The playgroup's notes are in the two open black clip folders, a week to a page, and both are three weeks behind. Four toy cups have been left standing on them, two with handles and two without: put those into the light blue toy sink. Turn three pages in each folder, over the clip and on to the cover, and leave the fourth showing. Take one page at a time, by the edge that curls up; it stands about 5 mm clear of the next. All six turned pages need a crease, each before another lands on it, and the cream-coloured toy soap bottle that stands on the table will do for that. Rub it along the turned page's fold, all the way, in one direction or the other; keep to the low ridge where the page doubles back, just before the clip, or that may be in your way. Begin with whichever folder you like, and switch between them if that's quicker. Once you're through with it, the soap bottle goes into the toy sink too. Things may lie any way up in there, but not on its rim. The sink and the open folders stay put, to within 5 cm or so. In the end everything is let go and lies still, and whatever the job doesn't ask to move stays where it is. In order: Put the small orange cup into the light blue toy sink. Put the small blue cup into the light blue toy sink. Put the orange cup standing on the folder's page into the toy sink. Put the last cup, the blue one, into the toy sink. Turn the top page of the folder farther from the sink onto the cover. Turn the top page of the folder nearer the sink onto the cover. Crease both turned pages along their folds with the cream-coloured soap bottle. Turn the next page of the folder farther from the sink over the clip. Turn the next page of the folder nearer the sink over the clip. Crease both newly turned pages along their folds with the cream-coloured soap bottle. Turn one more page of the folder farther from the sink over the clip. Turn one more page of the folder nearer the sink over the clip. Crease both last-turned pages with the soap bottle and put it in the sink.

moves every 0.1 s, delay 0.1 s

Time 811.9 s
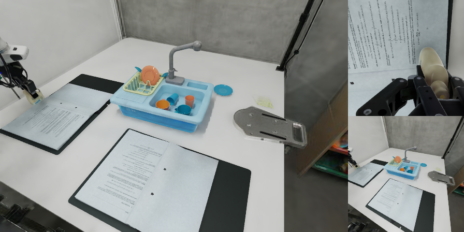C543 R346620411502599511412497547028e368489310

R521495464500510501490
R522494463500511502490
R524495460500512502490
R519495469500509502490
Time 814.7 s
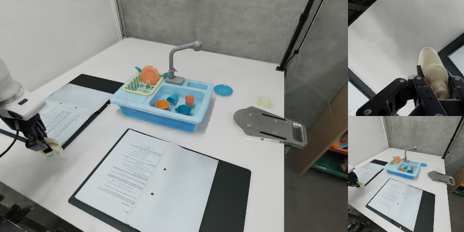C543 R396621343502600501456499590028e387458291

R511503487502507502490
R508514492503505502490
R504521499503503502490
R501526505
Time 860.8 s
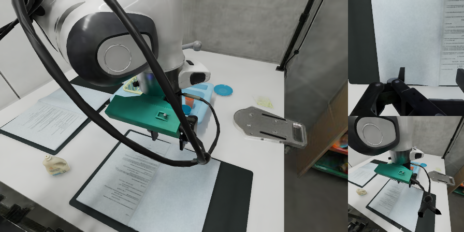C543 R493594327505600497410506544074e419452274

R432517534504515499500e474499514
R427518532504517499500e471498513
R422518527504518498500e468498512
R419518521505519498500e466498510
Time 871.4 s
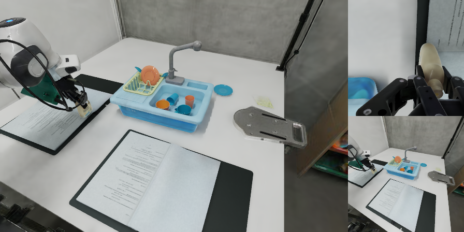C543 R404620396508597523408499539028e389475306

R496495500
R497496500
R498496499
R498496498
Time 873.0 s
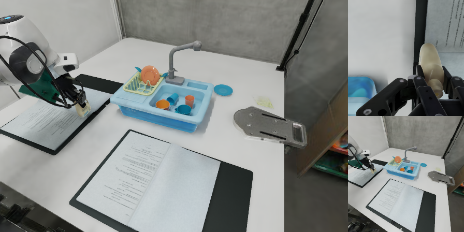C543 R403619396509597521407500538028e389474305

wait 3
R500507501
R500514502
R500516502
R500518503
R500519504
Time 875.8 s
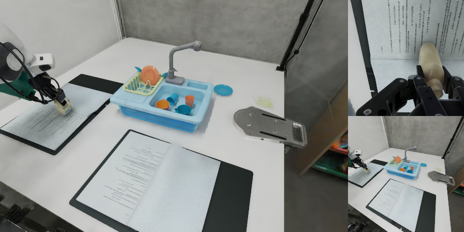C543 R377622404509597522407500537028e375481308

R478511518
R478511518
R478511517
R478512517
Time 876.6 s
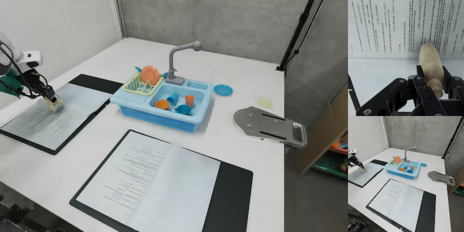C543 R365622409509597522407500537028e369484308

R477512517
R476512517
R476512517
R476512517
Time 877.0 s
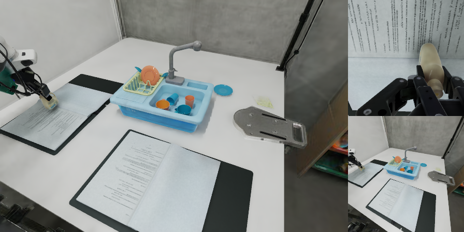C543 R359622412509597522407500537028e366487308

R476512517
R476513517
R476513517
R475513517
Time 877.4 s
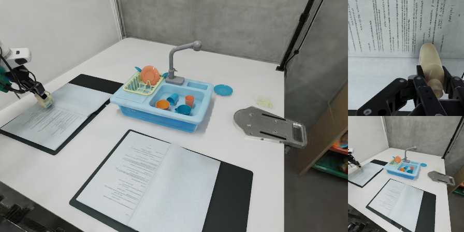C543 R351622415509597522407500537028e363490309

R475513517
R475513517
R475513517
R475513516
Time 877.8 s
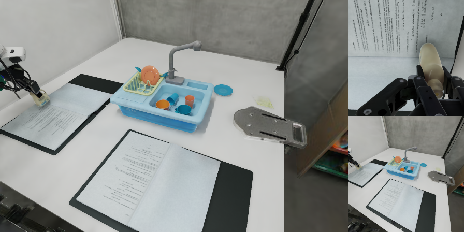C543 R346622417509597522407500537028e361493309

R475513516
R474513516
R474514516
R477508515
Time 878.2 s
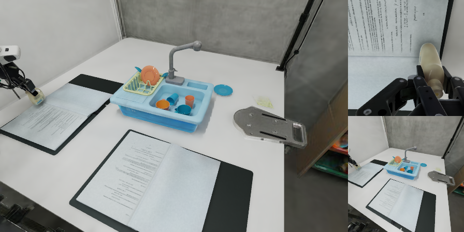C543 R339622420509597522407501537028e359496309

R479503514
R486489511
R491478509
R495483505
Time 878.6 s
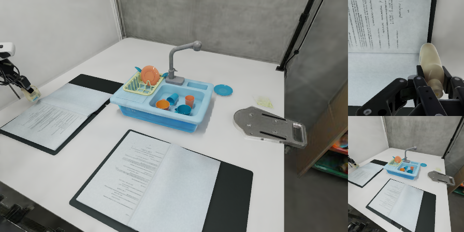C543 R334619423510597523407501537028e357498309

R496490502
R497498499498500502490
R497505498498500502490
R497507497498500502490
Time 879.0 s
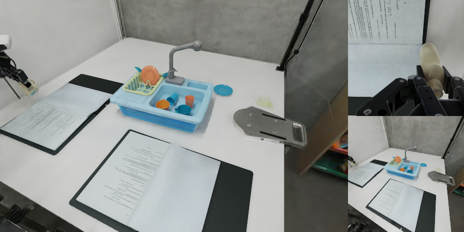C543 R334614425510597524407500537028e357496308

R497508497497500502490
R497507497
R497506499
R497505501
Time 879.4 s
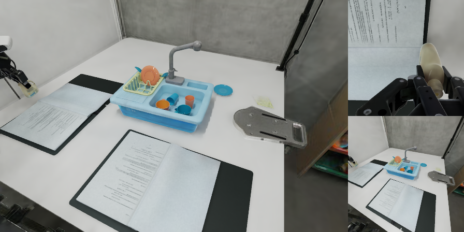C543 R334615423509597522407500538028e357497309

R497504502
R498502503
R498501504
R499500504
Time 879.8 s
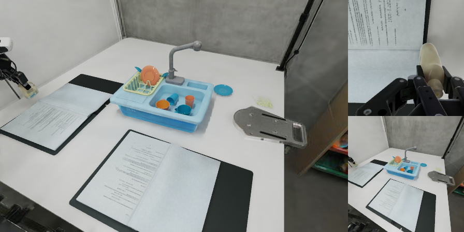C543 R333616423509597521407500537028e357497309

R500500503
hold
hold
hold
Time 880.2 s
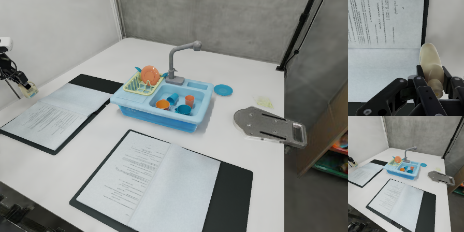C543 R333616424508597522407500537028e357498309

hold
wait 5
R514500494
R528501488
R540501483
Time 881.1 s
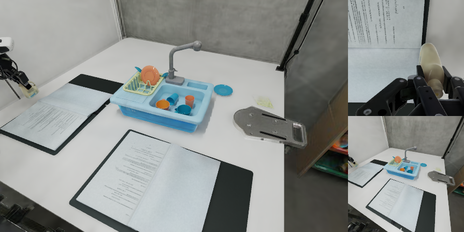C543 R335616424508597521407500537028e359497309

R547499478
R549496474
R547493471
R546491469
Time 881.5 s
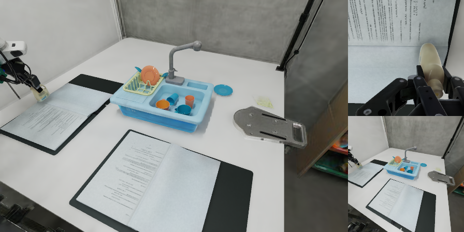C543 R347619422509597521407500537028e362494310

R545491467
R544491467
R544492467
R544492467
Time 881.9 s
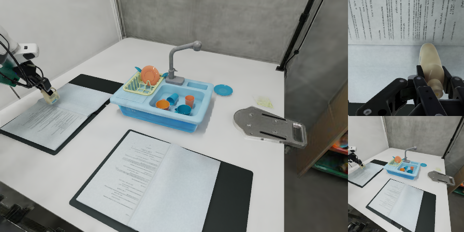C543 R361619417509597521407501537028e367488309

R542492467
R542492467
R542492468
R541492468
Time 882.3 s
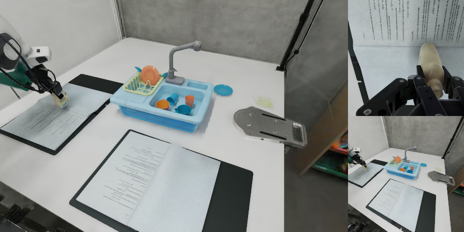C543 R375620411510597521407501537028e373484309

R541492469
R541492469
R538492470
R527491474
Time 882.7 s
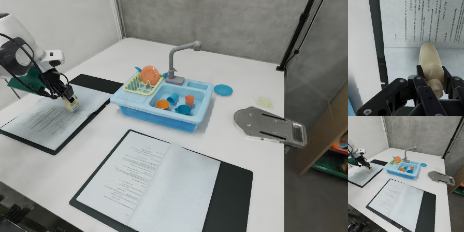C543 R388621406509597520407501537028e379480308

R521491477
R517491479
R515491480
R514491481
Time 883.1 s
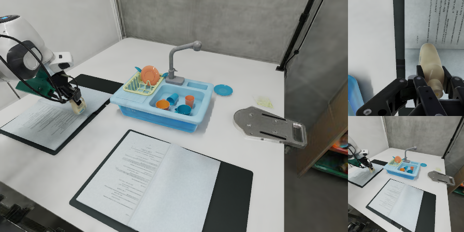C543 R396621402509598520407501537028e384478308

R513491483
R510491484
R509491485
R508491485
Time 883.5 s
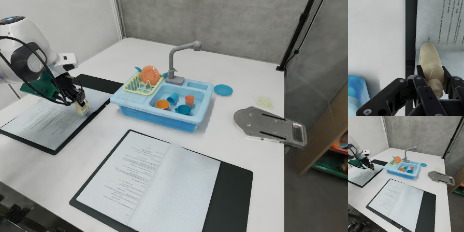C543 R400621400509598520407501537028e386477308

R508491485
R507491486
R504491487
R502491488
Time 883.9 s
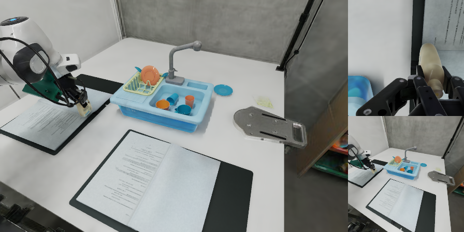C543 R403621399509598520407501537028e388477307

R500491489
R499491489
R499491490
R499491490
R500492489
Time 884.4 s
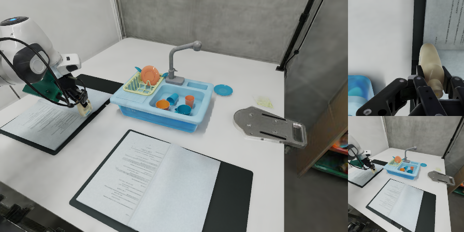C543 R403620399508597521407500537028e388476307

R500495489
R500498492
R500501496
R500502499
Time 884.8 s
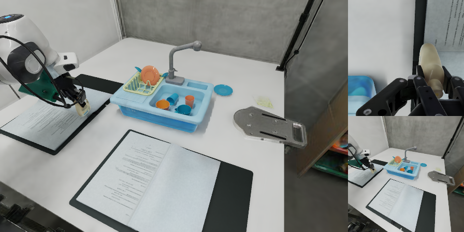C543 R403618396508597521407499537028e388474305

R500503502
R501502503
R501502503
R501502503
R501502503
R500502503
R500502503
R500502503
R500509503
R500515503
R501518503
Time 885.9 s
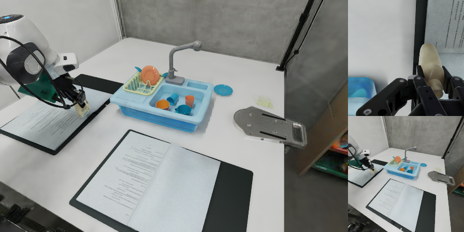C543 R403619395508597521407499537028e388474305

R501518503
R501515504
R501513504
R498509505
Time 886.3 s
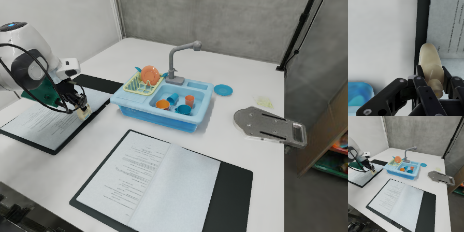C543 R403623395508597521407500537028e388476307

R495509505
R492509506
R489509508
R485509508
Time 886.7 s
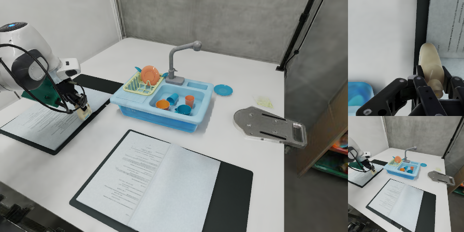C543 R403623396508597522407499537028e388477307

R482509508
R478510509
R474510509
R472510509
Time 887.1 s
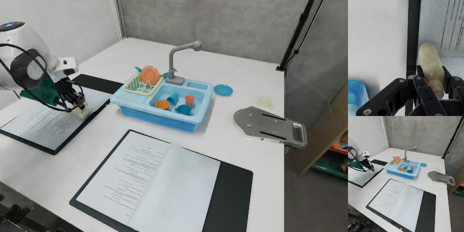C543 R399623398507597523406499535028e387478308

R472510509
R473509509499503499490
R474509509498503499490
R475509509498503499490
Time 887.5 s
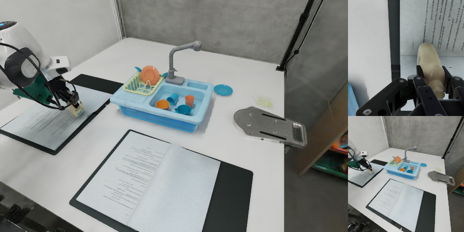C543 R392623401507597524406498535029e383479308

R476509509498503499490
R476509509498503499490
R477509509498503499490
R476508509498502499490
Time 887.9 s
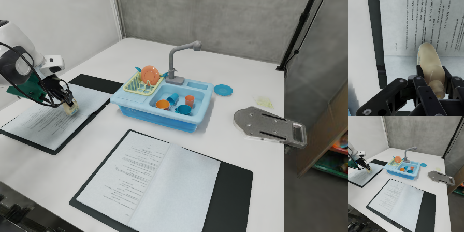C543 R385623403507597523406498535029e380480308

R476508509499502498490
R476508509499503498490
R476508509498503498490
R476508509498503499490
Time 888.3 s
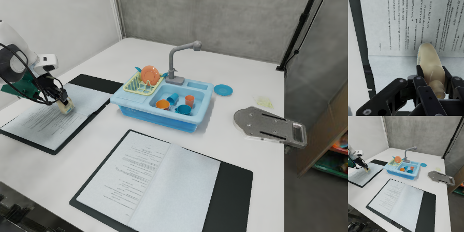C543 R379623406507597524406498535029e376482309

R476508510498503499490
R477508510499503499490
R477508510499503498490
R476508510499502498490
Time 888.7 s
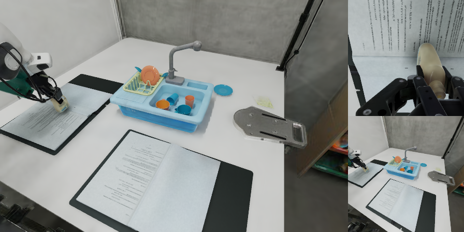C543 R371623409506597523406498535029e372484309

R475507510498502498490
R475507510498502499490
R476507510499503499490
R477507510499503499490
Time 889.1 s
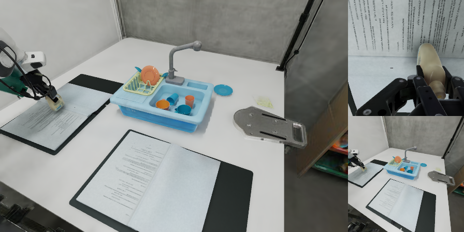C543 R365623411506597523406498535029e370486309

R477507510499503498490
R476507510499503498490
R475507510499503498490
R475507510499503498490
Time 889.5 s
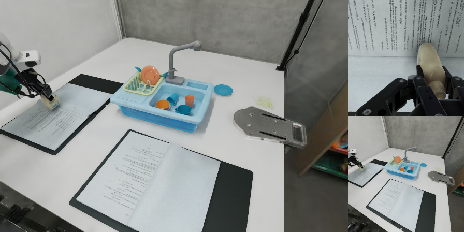C543 R359624414506597523406498535029e367489309

R476507510499502498490
R476507511499502498490
R476507511499502498490
R476507511499503498490
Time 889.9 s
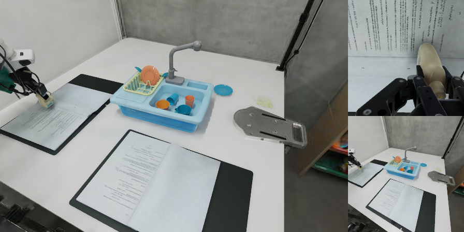C543 R351624416506597523406498535029e364492310

R475507511499503498490
R475507511499503498490
R475507511
R475507511
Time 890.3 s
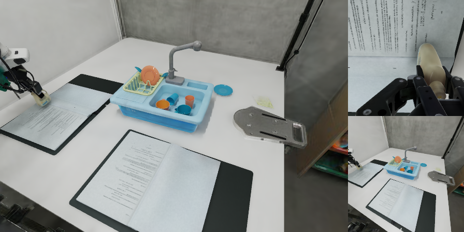C543 R346624419507597523407498536029e361495310

R475507511
R475507511
R474507510
R476501509
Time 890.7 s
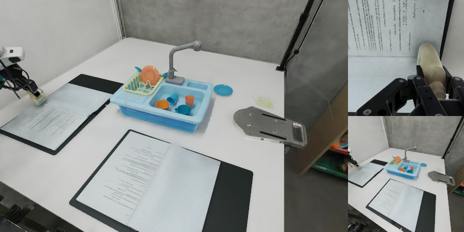C543 R339624421507597522407498536029e359499310

R479495508
R485482506
R492469504
R497473501
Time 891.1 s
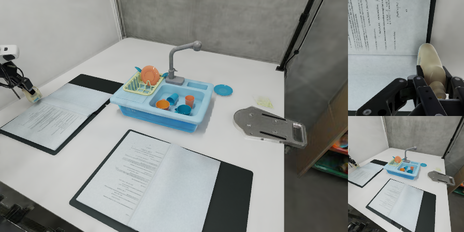C543 R334621424507597523406498535029e358501310

R499479497499502498490
R500488495498502498490
R500494493498502498490
R500497492498502498490
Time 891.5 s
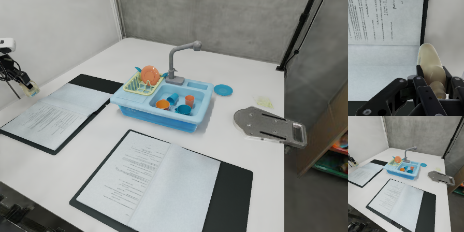C543 R333617426506597524407498536029e358499310

R500497492498502498490
R499496493
R499496495
R500497496
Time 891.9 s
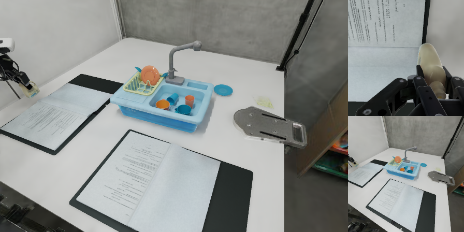C543 R333616425508597522407500536029e357499309

R501498497
R502500498
R502501498
hold
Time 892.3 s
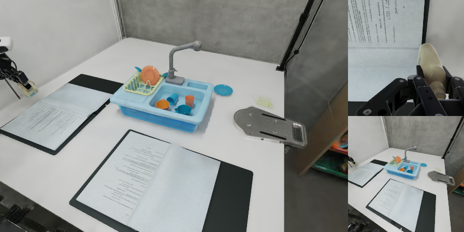C543 R333616424509597522407500537029e356498309

hold
hold
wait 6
R510500491501503501490
R520500480501507501490
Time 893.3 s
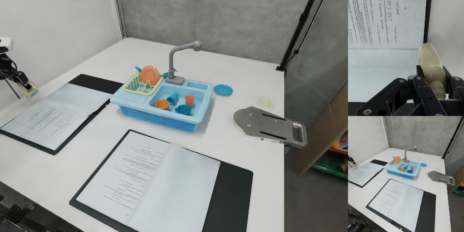C543 R334616423509597522407500538029e357496308

R530500470500510500490
R527498473500509500490
R529496470500509499490
R530495468500510500490
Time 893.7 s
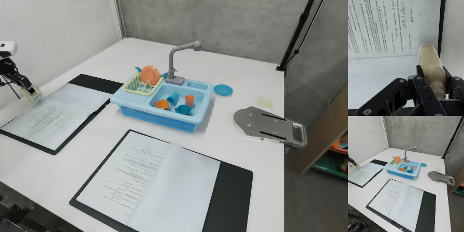C543 R341617418510597521411499545029e357492307

R534495464500512500490
R527495471501509500490
R528495470501509499490
R529495468501510499490
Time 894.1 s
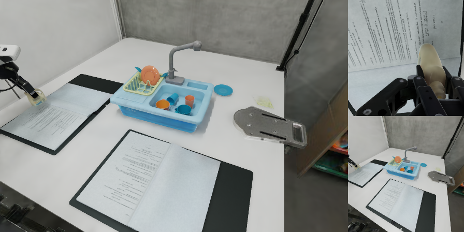C543 R349617409512597520416499554029e358485304

R532495465501512500490
R525495473501509500490
R526495472501509500490
R528494471501510500490
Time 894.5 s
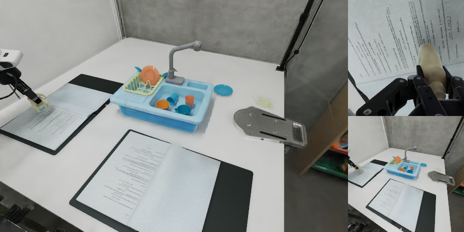C543 R359617399514597518422499563029e358479300

R532494468501511500490
R525494475501509500490
R525494475501509500490
R527494474501510500490
